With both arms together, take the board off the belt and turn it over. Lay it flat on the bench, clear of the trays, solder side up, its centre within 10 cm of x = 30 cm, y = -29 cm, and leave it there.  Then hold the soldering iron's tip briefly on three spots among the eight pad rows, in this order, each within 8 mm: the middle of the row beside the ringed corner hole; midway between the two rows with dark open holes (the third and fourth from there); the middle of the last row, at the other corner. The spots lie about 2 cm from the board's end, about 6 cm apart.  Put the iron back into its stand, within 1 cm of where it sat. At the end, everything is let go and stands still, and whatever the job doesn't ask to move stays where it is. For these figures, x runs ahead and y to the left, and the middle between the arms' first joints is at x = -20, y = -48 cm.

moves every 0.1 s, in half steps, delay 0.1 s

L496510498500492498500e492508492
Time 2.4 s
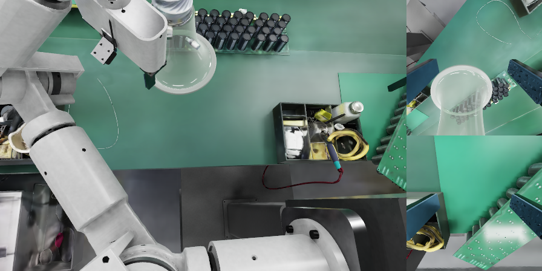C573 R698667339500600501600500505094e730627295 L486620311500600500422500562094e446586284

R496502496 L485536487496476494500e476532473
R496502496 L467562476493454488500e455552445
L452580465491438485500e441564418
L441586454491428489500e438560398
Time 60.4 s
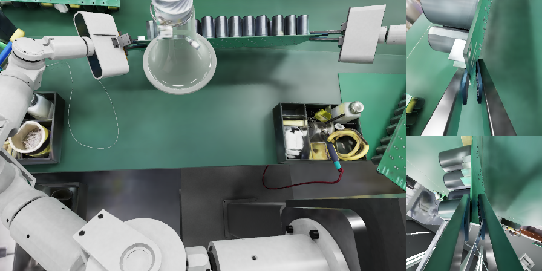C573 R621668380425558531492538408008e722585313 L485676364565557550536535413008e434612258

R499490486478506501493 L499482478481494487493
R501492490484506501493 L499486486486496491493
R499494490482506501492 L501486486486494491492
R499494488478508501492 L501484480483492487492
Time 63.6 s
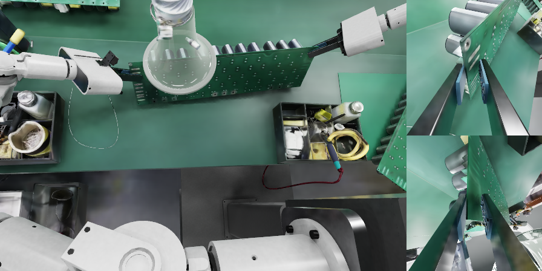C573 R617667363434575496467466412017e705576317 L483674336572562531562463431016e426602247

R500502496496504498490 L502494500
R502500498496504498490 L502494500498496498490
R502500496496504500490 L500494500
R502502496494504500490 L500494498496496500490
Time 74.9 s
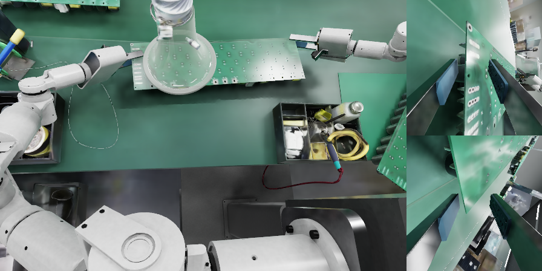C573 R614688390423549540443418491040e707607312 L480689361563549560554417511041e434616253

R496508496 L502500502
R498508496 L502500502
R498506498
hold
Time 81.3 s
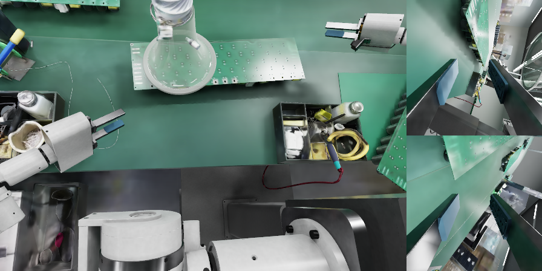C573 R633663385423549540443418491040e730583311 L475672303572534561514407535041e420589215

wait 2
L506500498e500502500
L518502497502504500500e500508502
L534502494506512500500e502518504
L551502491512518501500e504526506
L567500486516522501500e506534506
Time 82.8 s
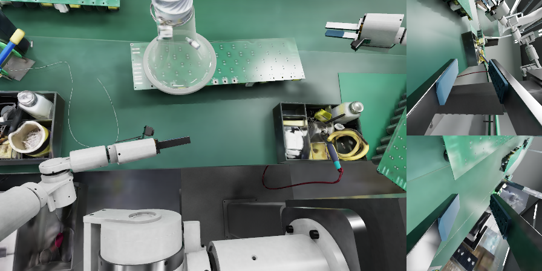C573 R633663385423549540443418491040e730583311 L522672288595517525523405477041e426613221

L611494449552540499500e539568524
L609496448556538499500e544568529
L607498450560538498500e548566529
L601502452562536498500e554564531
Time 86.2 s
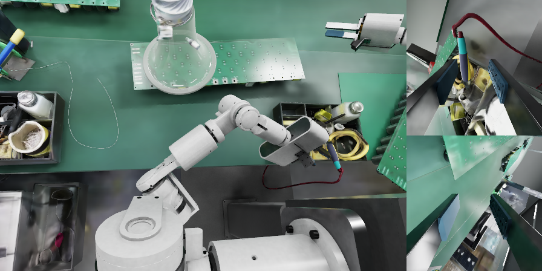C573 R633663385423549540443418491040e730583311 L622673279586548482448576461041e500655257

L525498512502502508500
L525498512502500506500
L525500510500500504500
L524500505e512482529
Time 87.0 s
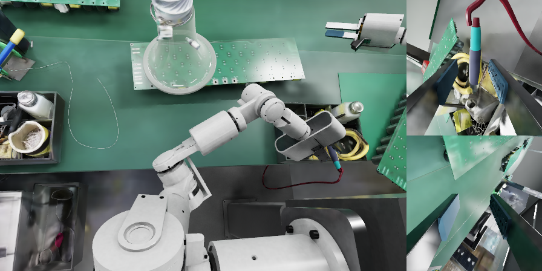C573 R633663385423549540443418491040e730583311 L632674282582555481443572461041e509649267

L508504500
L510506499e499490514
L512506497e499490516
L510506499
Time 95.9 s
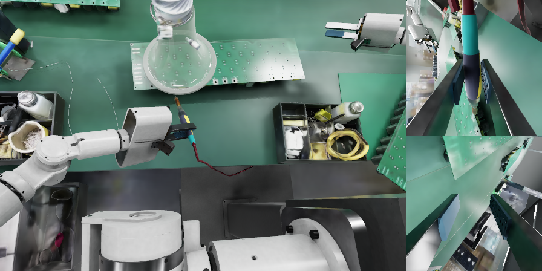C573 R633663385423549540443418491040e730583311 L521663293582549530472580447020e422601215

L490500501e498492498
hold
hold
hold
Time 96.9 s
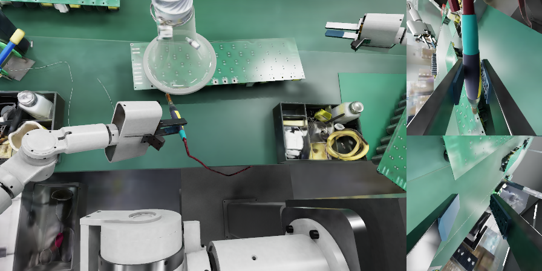C573 R633663385423549540443418491040e730583311 L516663296581550530471579446020e421599215

L485496519
L483496521
L483496521500498498490
L485496521
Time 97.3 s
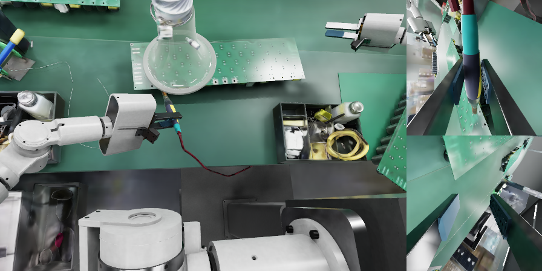C573 R633663385423549540443418491040e730583311 L512662300581550530472579446020e421600217

L485496521
L485496521498502500490
L485496521
L485496523e505518510
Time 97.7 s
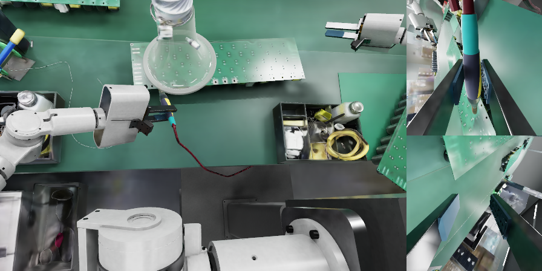C573 R633663385423549540443418491040e730583311 L509662305582549530472579445020e422602219

L483496523e505518510
L487498519
L487498519500500498490
L485498521
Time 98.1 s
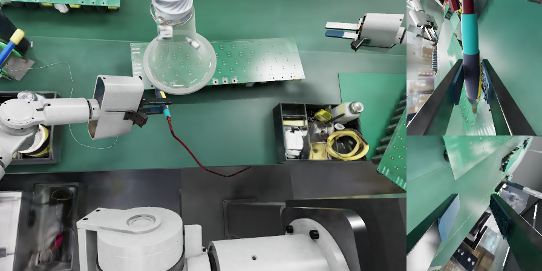C573 R633663385423549540443418491040e730583311 L505661309582549530472579445020e422604222

L485496523498500498490
L487496523
L487498523
L485498523500502498490
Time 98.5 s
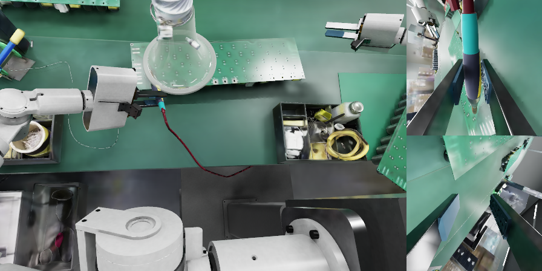C573 R633663385423549540443418491040e730583311 L502661314582549529473579445020e423607225

L491498515
L491498515498500498490
L487498519
L485498523
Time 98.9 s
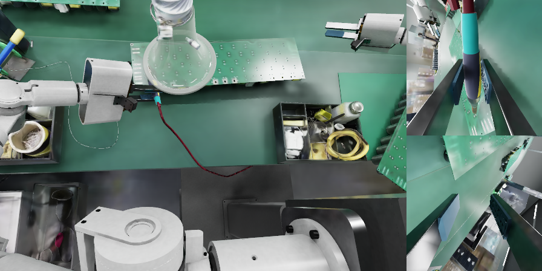C573 R633663385423549540443418491040e730583311 L499661318583548528474578444020e424609229

L485498523498500498490
L485498523
L487496523498500498490
L493498514
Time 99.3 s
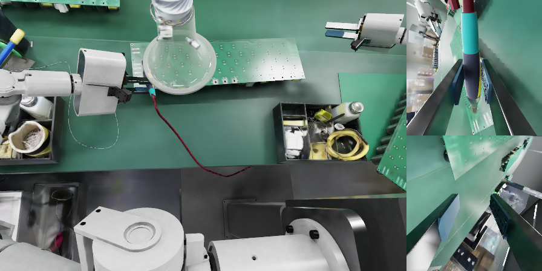C573 R633663385423549540443418491040e730583311 L496661323584547528475578443020e425610234

L493498514498500498490
L487498517
L487498519496500498490
L489498517
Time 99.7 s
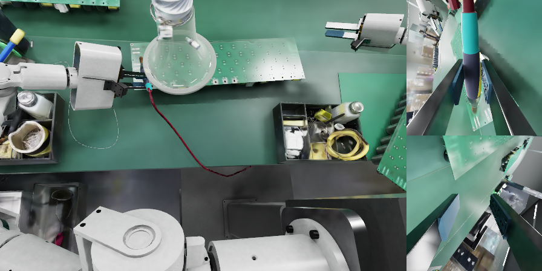C573 R633663385423549540443418491040e730583311 L493661326584547527476577441020e426612238

L491498515
L493498514498500498490
L493498514
L493498512
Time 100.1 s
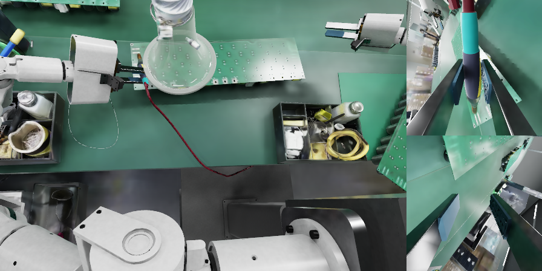C573 R633663385423549540443418491040e730583311 L491661329585546526477576440020e428612242

L496498508498498498490
L496498506
L496498508
L496498508
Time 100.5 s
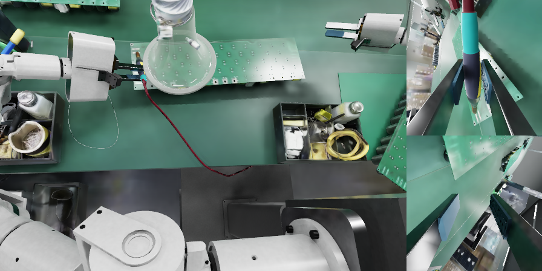C573 R633663385423549540443418491040e730583311 L490660331585546526478576439020e428613243

L496500508498500498490
L496500506
L498498506
L496498506
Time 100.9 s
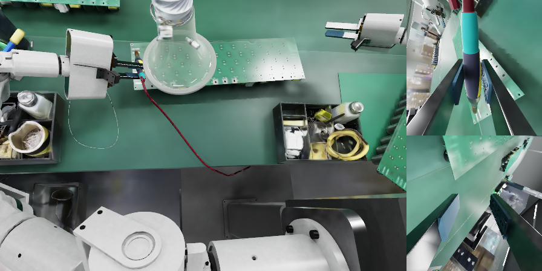C573 R633663385423549540443418491040e730583311 L489660332585545526479575438020e429613245

L496498506
L498500504498500500490
L498500504
L498498504
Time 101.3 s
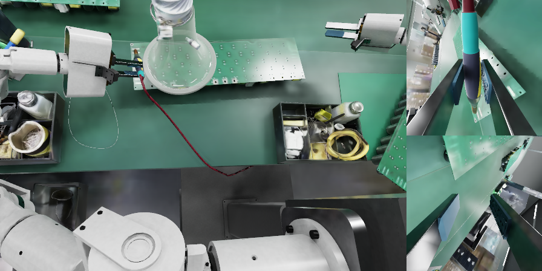C573 R633663385423549540443418491040e730583311 L488660333585545525479575438020e430613247

L498498504
L498500504
L498500506498500498490
L498500504
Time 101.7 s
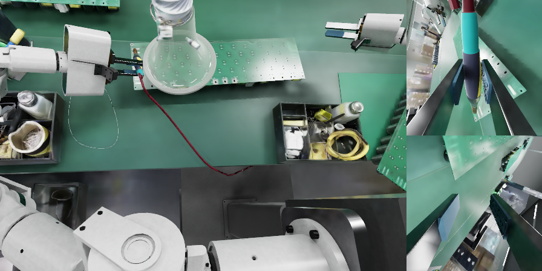C573 R633663385423549540443418491040e730583311 L488660334586545525479575437020e430613248

L498498504
L498498504
L498498504
hold
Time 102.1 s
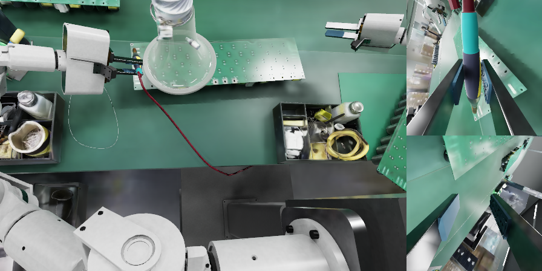C573 R633663385423549540443418491040e730583311 L487660335586545525480575437020e431613249

hold
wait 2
L502504504
L504508506
L504508506
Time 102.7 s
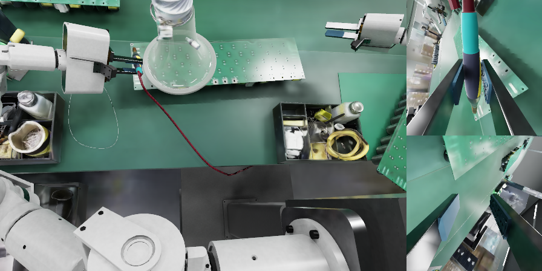C573 R633663385423549540443418491040e730583311 L487660336586545525480575437020e431614250

L502508504
L502506504
L504506504
L504506504
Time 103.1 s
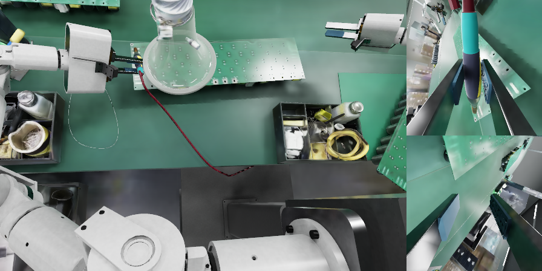C573 R633663385423549540443418491040e730583311 L488662337586545525480575437020e432614251

L502506504
hold
L500502500
L500504500
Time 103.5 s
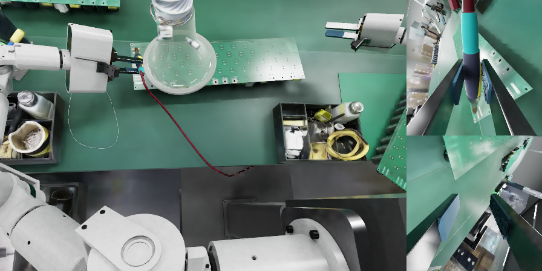C573 R633663385423549540443418491040e730583311 L488663337586545525480575437020e432615252

L500504502
L500504502
L500504502
L500504502
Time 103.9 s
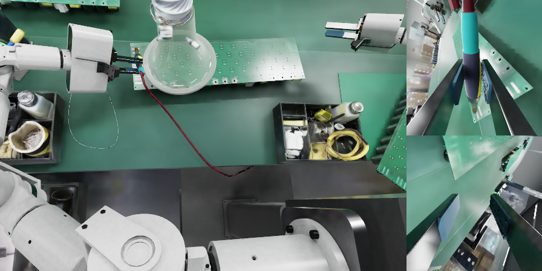C573 R633663385423549540443418491040e730583311 L488664338586545525480575437020e433615252

hold
L500502500
L500504500
L500506500
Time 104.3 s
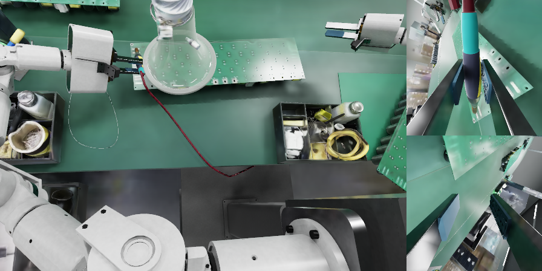C573 R633663385423549540443418491040e730583311 L488664338586545525480575437020e433615253

L500504500
L500502500
L500504500
hold
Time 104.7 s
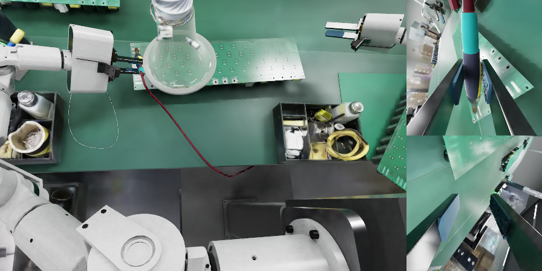C573 R633663385423549540443418491040e730583311 L488665338586545525480575437020e433616253

hold
hold
hold
hold
hold
hold
hold
hold
hold
hold
hold
L500502500
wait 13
L500502500
L500506500
hold
hold
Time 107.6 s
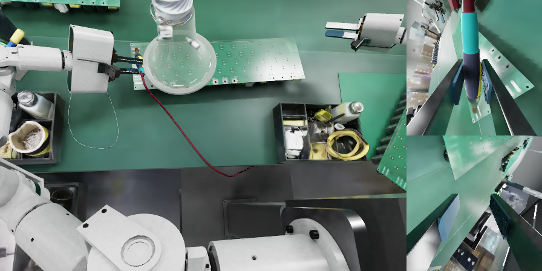C573 R633663385423549540443418491040e730583311 L488666338586545525480575437020e434616253

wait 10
L500490496
L500480492
L501486482
L503492476
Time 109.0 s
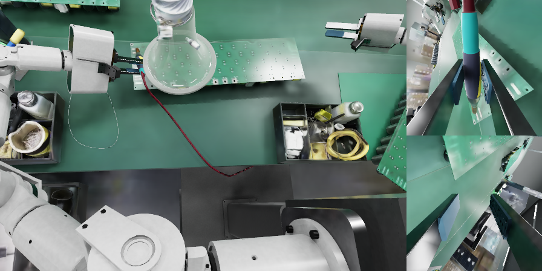C573 R633663385423549540443418491040e730583311 L489664337586544525479575437020e433615252

L504492474
L503492476
L501494480
L501500480
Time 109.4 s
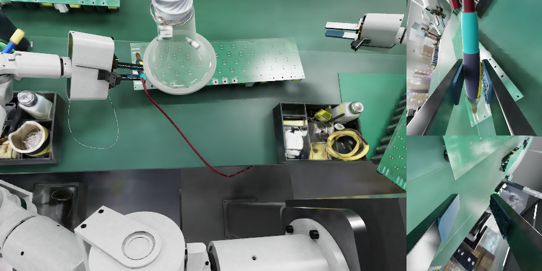C573 R633663385423549540443418491040e730583311 L490662332586545525479575437020e430614246

L503502480
L503502482
L501502484
L501502486
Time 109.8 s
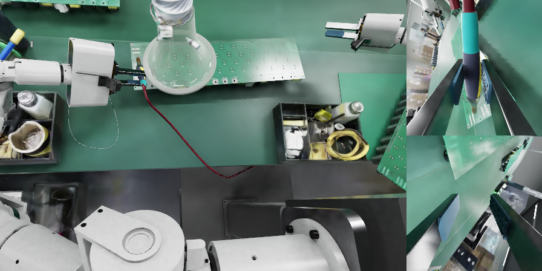C573 R633663385423549540443418491040e730583311 L490663328586545525479575437020e428613242

L501504488
L503502488
L503502490
L500502492
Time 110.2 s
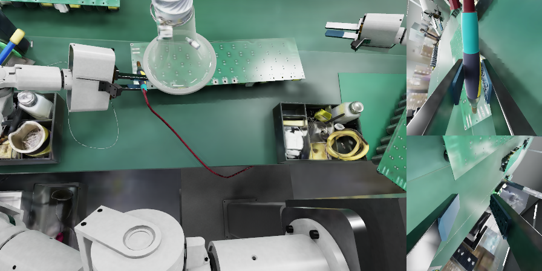C573 R633663385423549540443418491040e730583311 L491663325586545525480575437020e427613239

L500500492
L500500494
L500502494
L500504496
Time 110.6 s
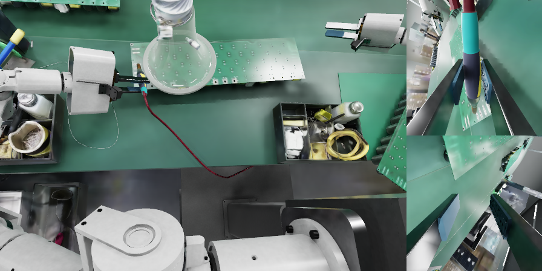C573 R633663385423549540443418491040e730583311 L491664323586545525480575437020e427613237

L500504496
L500502496
L502502496
L500502498
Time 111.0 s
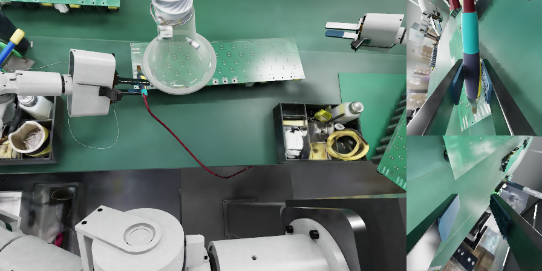C573 R633663385423549540443418491040e730583311 L491664322586545525480575437020e427613237

L500502498
L500502498
L500504498
L500504498
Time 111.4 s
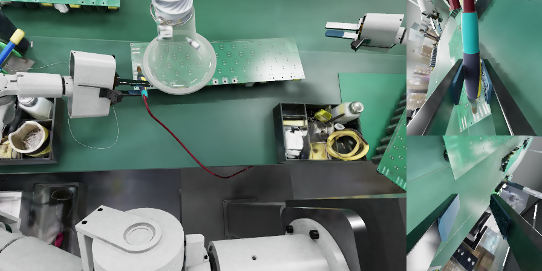C573 R633663385423549540443418491040e730583311 L491665322586545525479575437020e427613236

L500504500
L500502500
L502502500
L500504500
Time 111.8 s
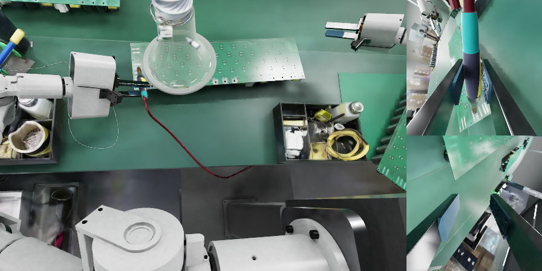C573 R633663385423549540443418491040e730583311 L491666321586544525479575437020e427613236

hold
hold
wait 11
L500492496
L500482492
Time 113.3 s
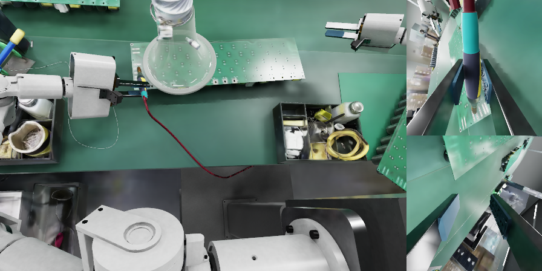C573 R633663385423549540443418491040e730583311 L491666322586544525480575437020e427613236

L503486484
L503490476
L504492474
L503492476
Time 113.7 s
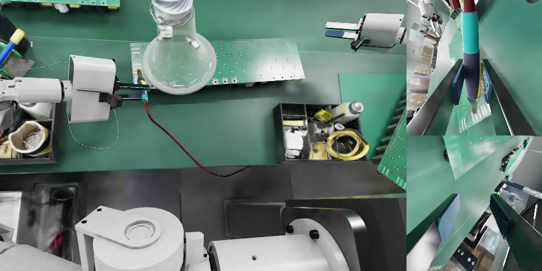C573 R633663385423549540443418491040e730583311 L492663318586545525479575437020e425611232

L503494484
L501500486
L501502484
L503502482
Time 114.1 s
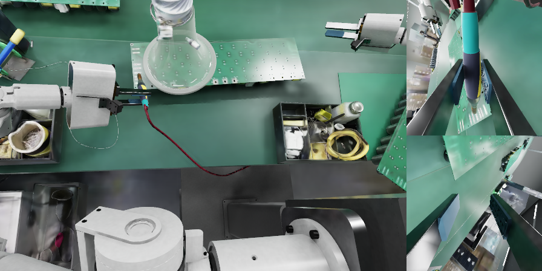C573 R633663385423549540443418491040e730583311 L492663314586545525480575437020e424609228

L503502484
L501502486
L501502488
L503502490
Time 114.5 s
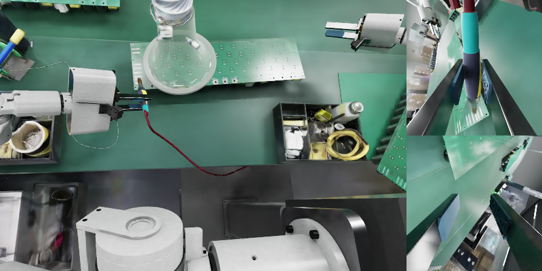C573 R633663385423549540443418491040e730583311 L493663311586545525480575437020e424608226

L503502490
L501502490
L500502492
L500500496
